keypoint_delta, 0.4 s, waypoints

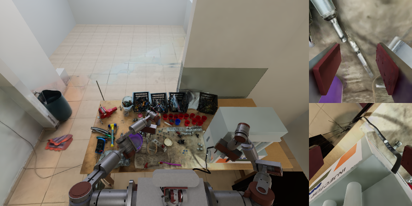R 504 1072 390, -1 100 1, -74 -2 68, 84. L -50 1279 650, -4 98 -19, 97 -1 -24, 38. Camera 1323, 1 77 64, 100 -1 0

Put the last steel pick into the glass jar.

L500502500495500498504499496
